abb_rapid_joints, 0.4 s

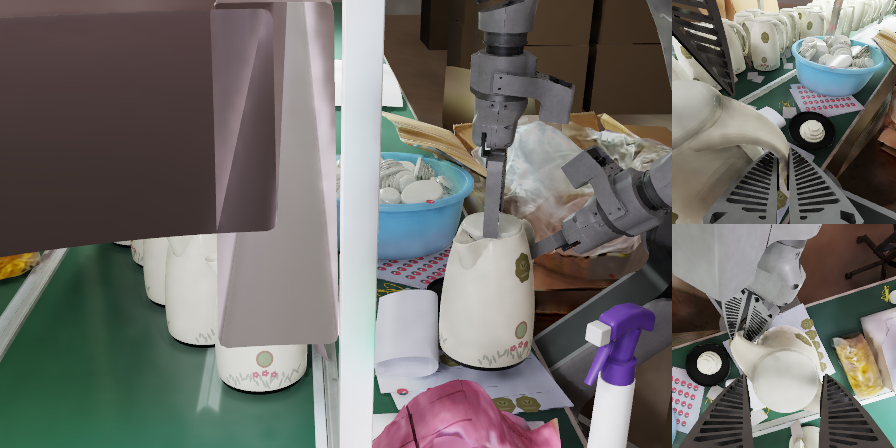R joints 59 0 -117 -115 45 -18 52, 290 108 265, 0 0 -100, 30 95 0, 93. L joints 144 50 -10 -165 -19 36 -3, 220 45 171, 51 -57 -64, -74 -67 0, 12. Camera 577 1222 714, -5 -92 -38, -100 5 0
T_ROB_R: MoveAbsJ [59.0,0.1,-116.6,-114.5,45.2,-17.9,52.4], vmax, fine, tool0;
T_ROB_R: g_MoveTo 93.5;
T_ROB_L: MoveAbsJ [144.4,49.8,-9.9,-165.0,-19.5,36.0,-3.1], vmax, fine, tool0;
T_ROB_L: g_MoveTo 11.7;

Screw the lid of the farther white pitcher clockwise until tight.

T_ROB_R: MoveAbsJ [57.6,-0.7,-117.8,-112.1,32.1,-0.5,55.4], vmax, fine, tool0;
T_ROB_R: g_MoveTo 93.8;
T_ROB_L: g_MoveTo 0.0;
